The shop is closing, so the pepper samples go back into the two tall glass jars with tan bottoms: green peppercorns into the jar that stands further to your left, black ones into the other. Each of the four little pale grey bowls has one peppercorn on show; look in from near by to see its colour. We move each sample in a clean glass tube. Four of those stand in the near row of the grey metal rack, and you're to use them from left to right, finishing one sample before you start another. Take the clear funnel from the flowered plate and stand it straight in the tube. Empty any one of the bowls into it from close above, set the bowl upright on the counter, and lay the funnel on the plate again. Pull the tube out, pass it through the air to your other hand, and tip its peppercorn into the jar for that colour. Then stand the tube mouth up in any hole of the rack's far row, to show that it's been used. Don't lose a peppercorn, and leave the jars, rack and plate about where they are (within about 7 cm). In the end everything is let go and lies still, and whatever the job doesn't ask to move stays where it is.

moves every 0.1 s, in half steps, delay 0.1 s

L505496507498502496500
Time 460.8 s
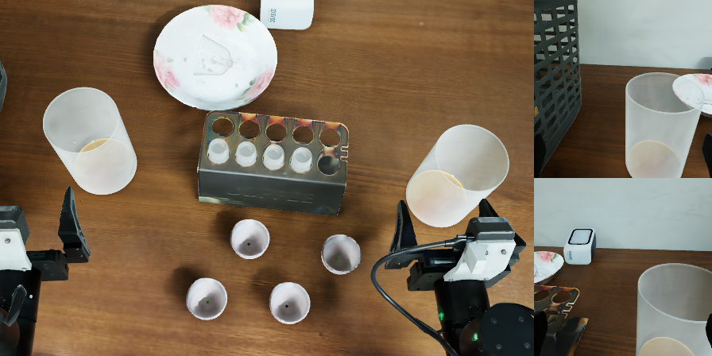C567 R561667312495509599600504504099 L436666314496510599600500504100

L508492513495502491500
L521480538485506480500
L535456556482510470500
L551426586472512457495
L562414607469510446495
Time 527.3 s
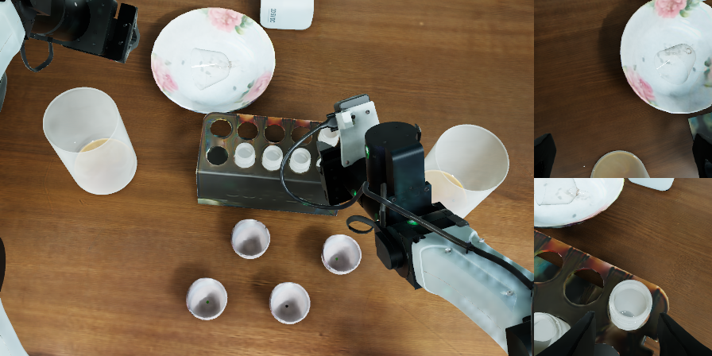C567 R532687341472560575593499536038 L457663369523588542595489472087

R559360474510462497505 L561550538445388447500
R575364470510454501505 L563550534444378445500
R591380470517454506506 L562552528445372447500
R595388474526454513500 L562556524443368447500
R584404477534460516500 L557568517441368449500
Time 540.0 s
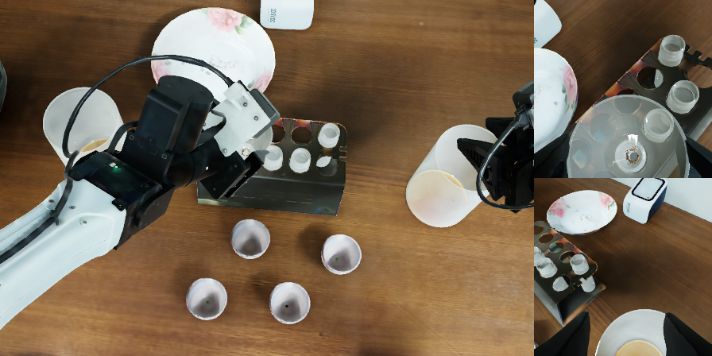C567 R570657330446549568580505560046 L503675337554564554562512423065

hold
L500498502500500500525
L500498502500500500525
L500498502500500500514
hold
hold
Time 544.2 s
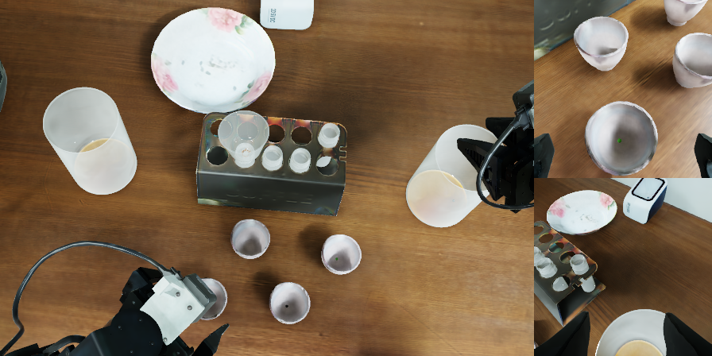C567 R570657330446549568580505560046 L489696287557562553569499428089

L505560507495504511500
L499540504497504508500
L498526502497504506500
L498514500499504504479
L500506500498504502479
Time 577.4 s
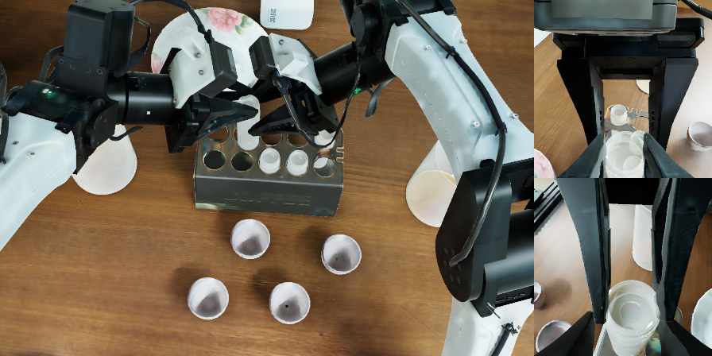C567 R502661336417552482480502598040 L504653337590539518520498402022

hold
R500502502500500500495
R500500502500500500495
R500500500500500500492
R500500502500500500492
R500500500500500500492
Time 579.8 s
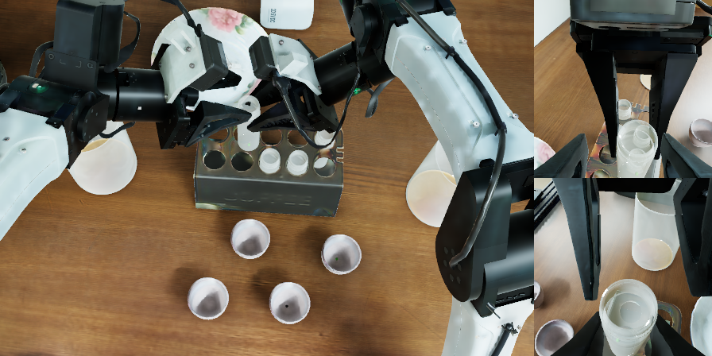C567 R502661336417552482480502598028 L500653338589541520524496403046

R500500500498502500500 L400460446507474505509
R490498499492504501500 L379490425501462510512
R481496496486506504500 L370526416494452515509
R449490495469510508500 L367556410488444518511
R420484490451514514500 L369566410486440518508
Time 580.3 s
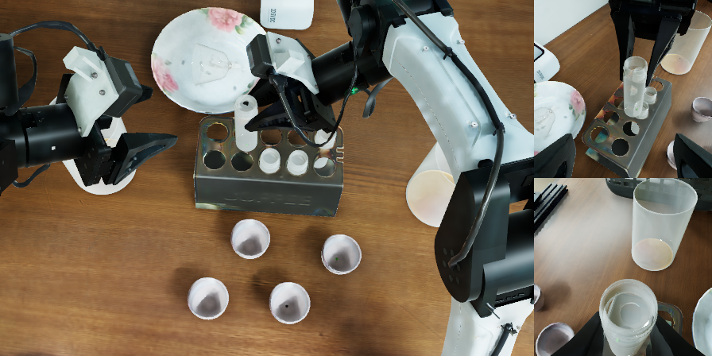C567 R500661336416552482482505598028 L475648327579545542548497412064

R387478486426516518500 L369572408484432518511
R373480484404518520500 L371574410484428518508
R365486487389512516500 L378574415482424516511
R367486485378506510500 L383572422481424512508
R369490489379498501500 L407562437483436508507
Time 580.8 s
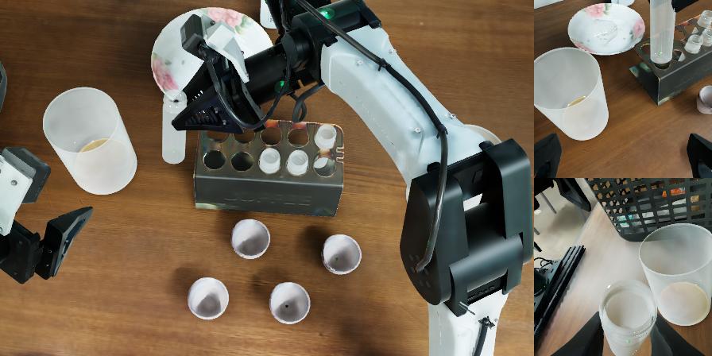C567 R477658334410533472486540591028 L448657308543557570585499448081

R371490488380492493500 L429552451485448506500
R394496490383492481500 L461542467488468502500
R414506491379492467500 L481536478492482499500
R447512499373500452500 L494532487492492497500
R468516504367506441500 L503530490493496495500
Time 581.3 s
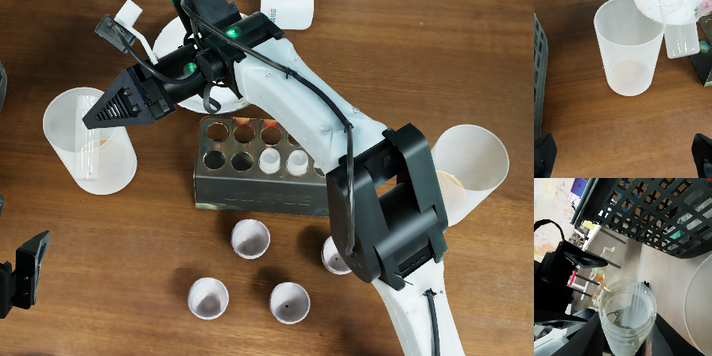C567 R453658332412514454490589545028 L435661301519562577597503474086

R485510510360512429500 L505528491493498495500
R490506513355514424500 L505526491493498495500
R488502520355514422500 L505526491493498495500
R487502524353514420500 L505520493
R487504528361514425500 L503512496
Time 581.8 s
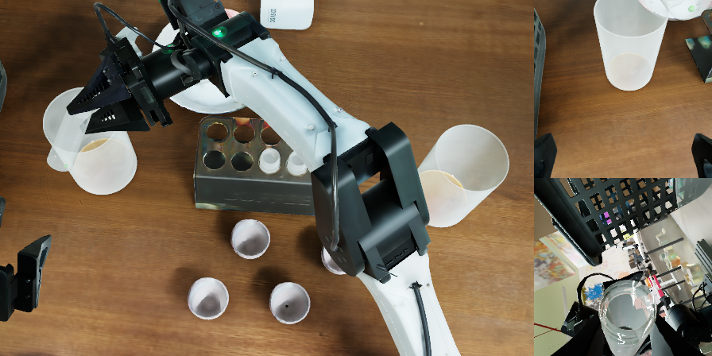C567 R450657334413511452532587462028 L435664300518563575597501476086

R489504528370514430500 L502504498
R493506525396512445500
R497506523420508458500
R498510518450504474500
R500512516472502487500
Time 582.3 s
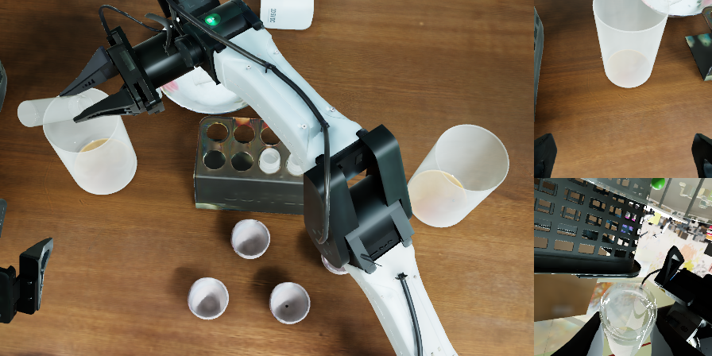C567 R448656337413511452550528418028 L435665300518564575597500476086

R500514514488502498500
R502512512494500501500
R505516507492500499500
R507510507
R503508508
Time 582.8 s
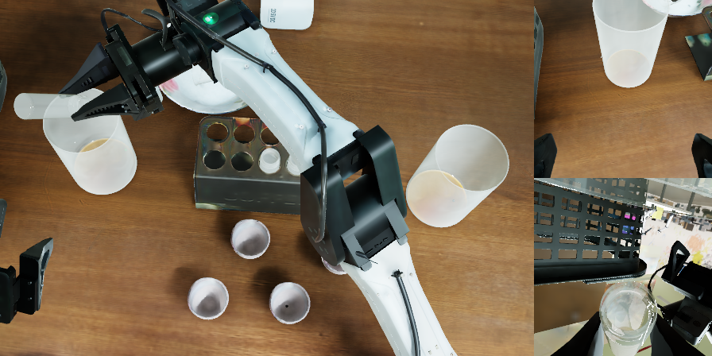C567 R447656338413511451550519416028 L435665300518564575597500476086

R501510506
R501512506
R501512506
R503508506
R502504504
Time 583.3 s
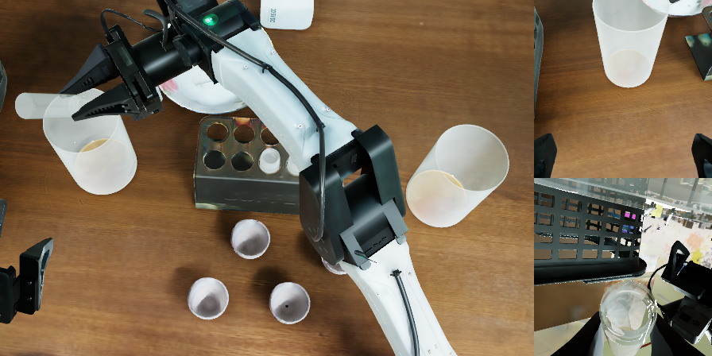C567 R447657338413509451550519416028 L435665300518564575597500476086

hold
hold
R500496498
hold
hold
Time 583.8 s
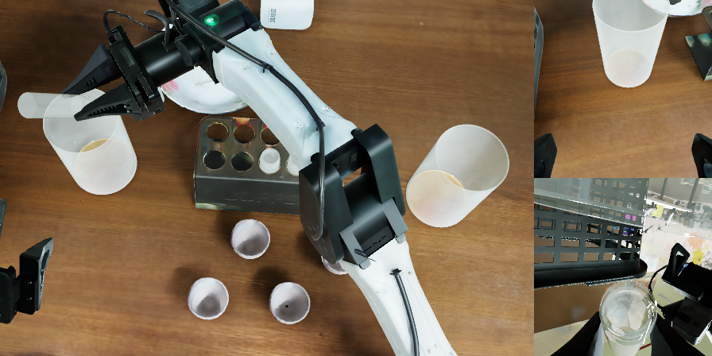C567 R448658338413510451550518415028 L435665300518564575597500476086

hold
R498496498
R498496498
hold
R498496498
hold
R500498502510504497500
R503498506517508494500
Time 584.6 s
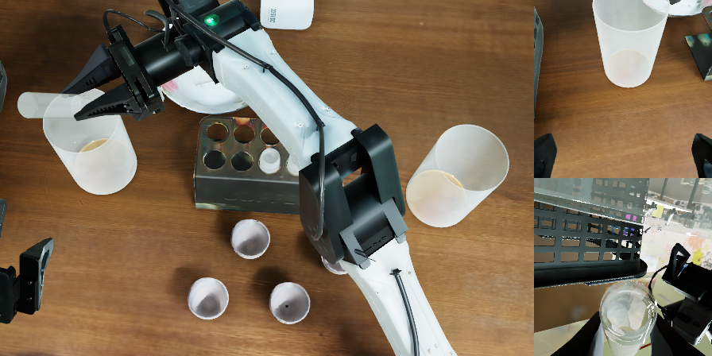C567 R448658338413510451550518415029 L435665300518564575597500476086

R511492511541518489500
R518480514562524484500
R537462509587530473500
R552444509609530466500
R569446505623526454500
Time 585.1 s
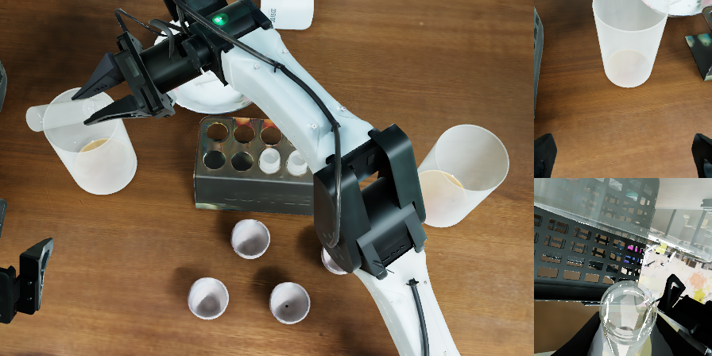C567 R451660338411531465544534417028 L435665300518564575597500476086

R583460503630522443500
R590484494632512429500
R595498490631504419500
R604508491628496411500
R612510496623492405500
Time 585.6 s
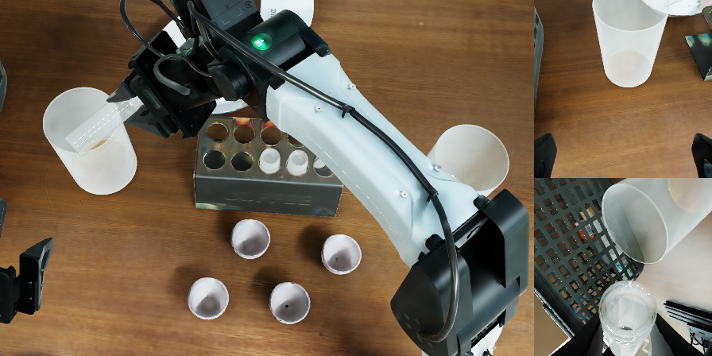C567 R466652333428569511558568455029 L435665300519564575597500476086

R613510502620488400500
R612506508617486394500
R608508510611488391500
R605508515604492388500
R593510518595498391500
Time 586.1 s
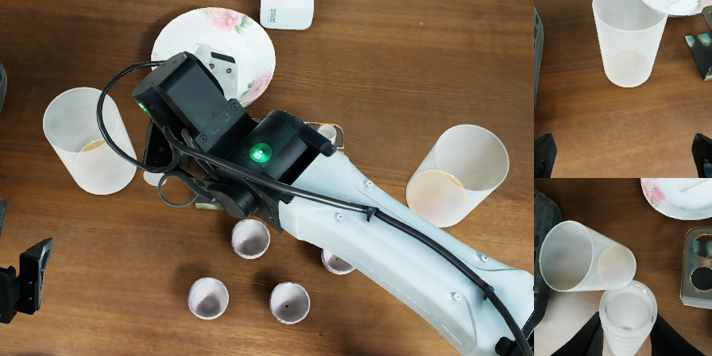C567 R480657328465576555592537507029 L435665300519564575597500476086

R583508521585502394500
R571502519569506412500
R559496519555510428500
R546496512538512449500
R533502508525510462500
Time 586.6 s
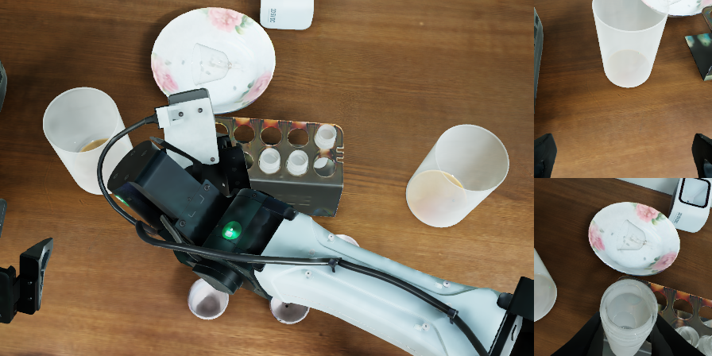C567 R488662330493555583597485518029 L435665300519564575597500476086

R527502503515510474500
R522502501512508482500
R520500499510508487500
R518500498508508487500
R518500498509508489500
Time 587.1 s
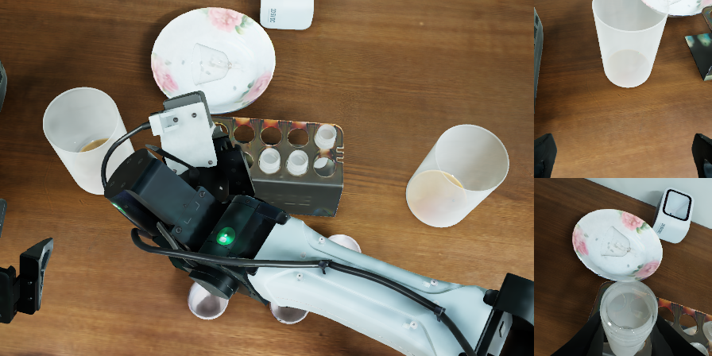C567 R489662331499551586596476516029 L435665300519564575597499476086

R518500498509508489500
R516502498507506491500
R512500500505506493500
R506498501503504496500
hold
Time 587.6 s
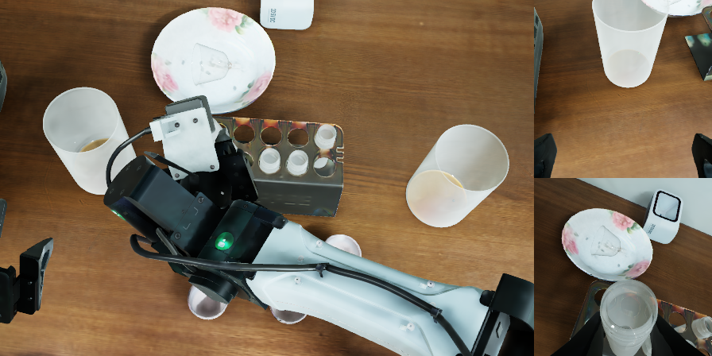C567 R491662331503548587595471512029 L435665300519564575597499476086

hold
hold
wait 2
R497500508
R494502517
R493504541500498500500
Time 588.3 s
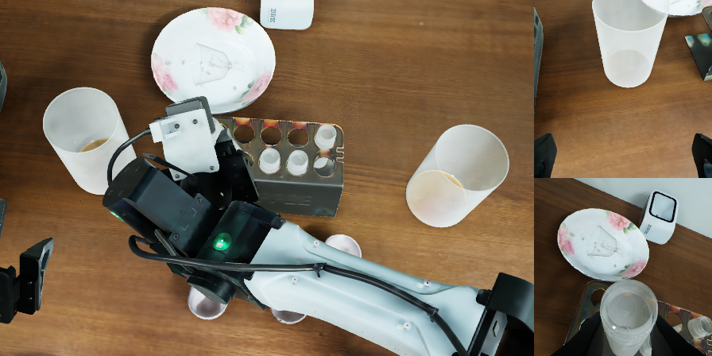C567 R491663331505548588594469511029 L435665300519564575597499476086

R490504566
R492508576
R489510574
R485516552501496506500
R484522534501496506500
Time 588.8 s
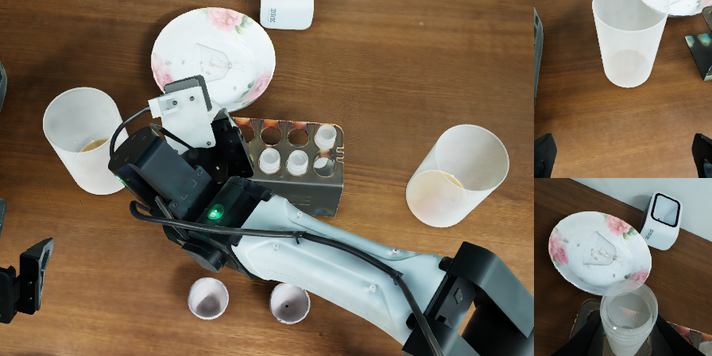C567 R491668341506547588594468510029 L435665300519564575597499476086

R486524520499496506500
R492528513
R497526508
R501526506
R502520504
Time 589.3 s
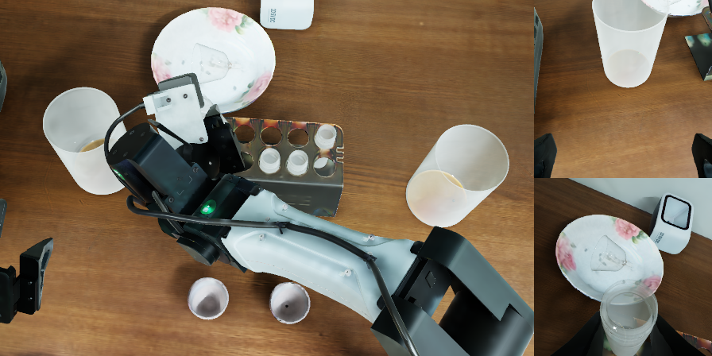C567 R488671344504546589595470511029 L435665300519564575597499476086

R502516504
R502512504
R505510505
R505512505
R502512504
R504510503
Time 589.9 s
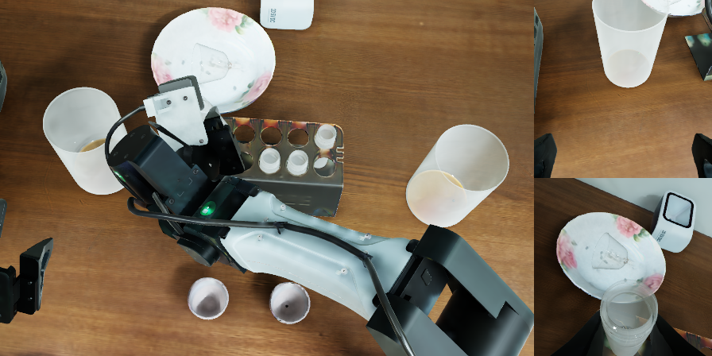C567 R488673344504547588595470512029 L435665300519564575597499476086

R504506503
R502502504
hold
hold
hold
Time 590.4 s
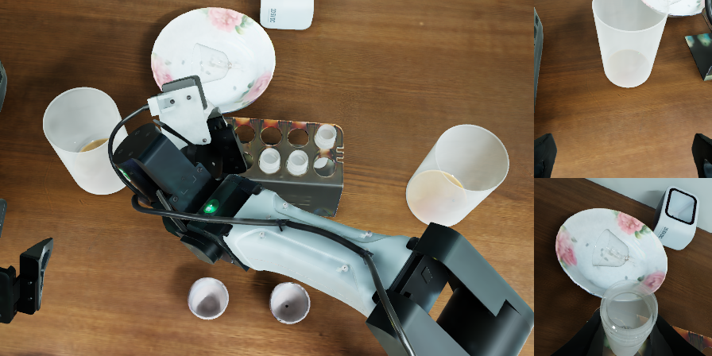C567 R488674344503548588595471512029 L435665300519564575597499476086

R500500500
R500504500
R500508498
R501514496
R497518494
R495518495
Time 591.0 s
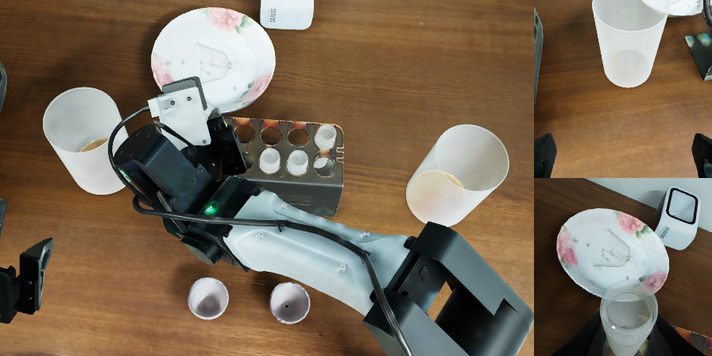C567 R488675344503547588595471512029 L435665300519564575597499476086

R491516493
R491518493498502502500
R491518491497500506500
R489520489495500511500
R493522489494498519500
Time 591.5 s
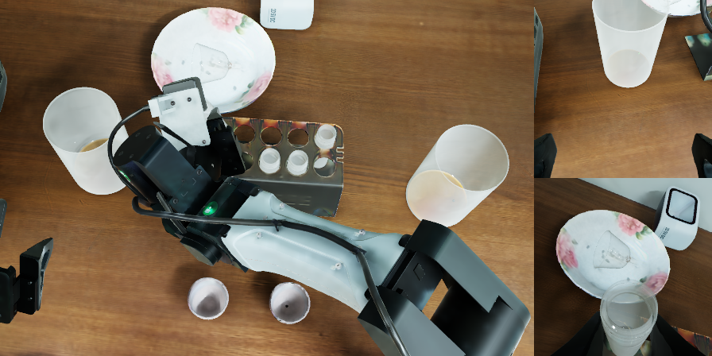C567 R488675345503546589596473511029 L435665300519564575597499476086

R497522490493498523500
R503524492489496528500
R505524489488494530500
R505520489489494528500
R507522493489494526500
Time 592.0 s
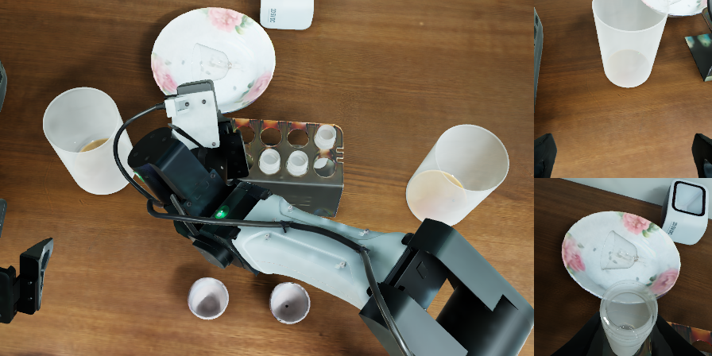C567 R488677345498546589598486510029 L435665300519564575597499476086

R505528493489494522500
R503534496490496515500
R497526494493496511500
R496524497495498507500
R496530497495498505500
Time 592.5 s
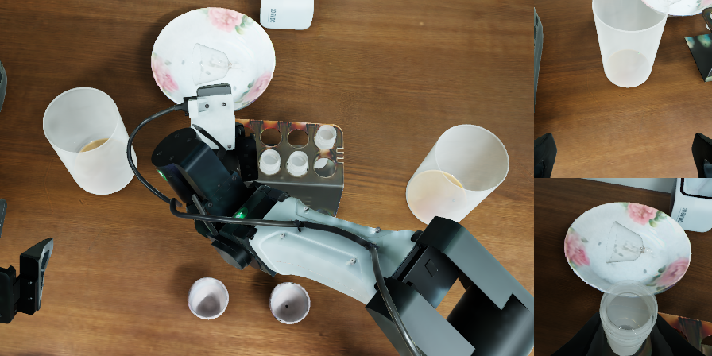C567 R490681346492549587599496512029 L435665300519564575597499476086

R496532499494498503500
R496522497
R496518497
R496516499
R496520499
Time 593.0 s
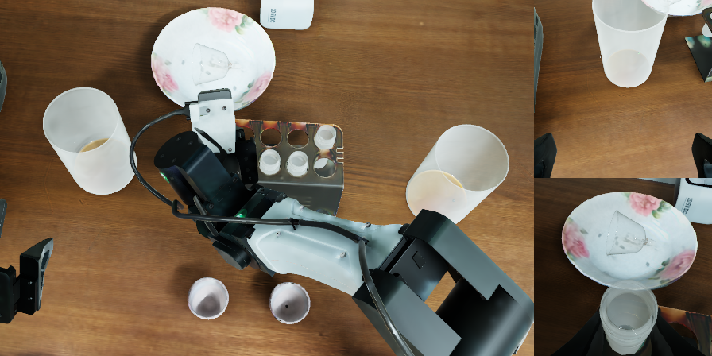C567 R490685346491550586599496512029 L435665300519564575597499476086

R496520499
R496518499
R496514501
R496510501
R496506499
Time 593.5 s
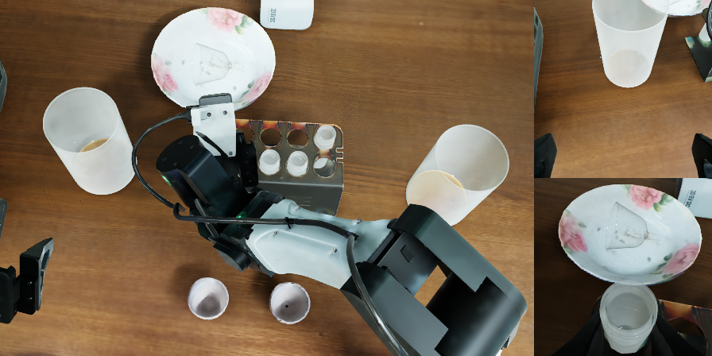C567 R490689346491551586599496512029 L435665300519564575597499476086

R496504499
R496502499
R496502499
R496502499
R494502499
R496502499
R496502499
R496500499
